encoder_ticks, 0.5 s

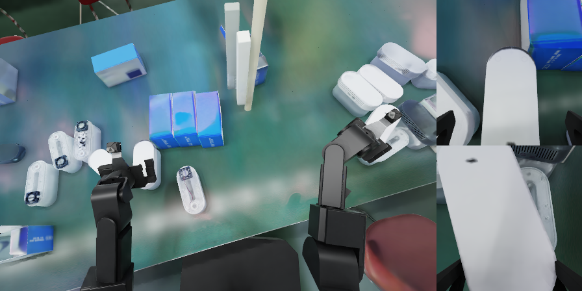R joints -31 -1 -7 -71 29 -47 72, 521 -368 123, 30 -64 -71, -83 -54 13, 73. L joints 4 -21 5 111 18 11 -75, 422 338 144, 65 9 -76, 15 -99 0, 99. Camera 267 41 763, 33 7 -94, 4 -100 -6
1693,2034,1970,1235,2383,1518,2872,73,2099,1810,2104,3306,2250,2173,1197,99

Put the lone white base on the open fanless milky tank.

1614,2044,1877,1405,2407,1376,2852,32,2099,1810,2104,3306,2250,2173,1197,99
